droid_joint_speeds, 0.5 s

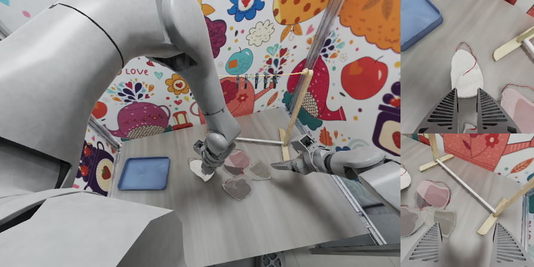R joints -66 -38 -15 -130 0 -62 27, 441 -151 142, 47 31 -83, 70 -70 14, 119. L joints -47 -7 160 -107 108 -37 -3, 363 179 68, 14 22 -96, 86 -52 1, 44. Base. Head 15 54. Camera 52 41 818, 55 24 -80, 22 -97 -14

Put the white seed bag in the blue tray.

[0.00, 0.00, 0.00, 0.00, 0.00, 0.00, 0.00, 0.01, 0.01, 0.00, 0.00, 0.00, 0.00, 0.00, 0.00, 0.59, 0.000, 0.000, 0.000, 0.00, 0.00]
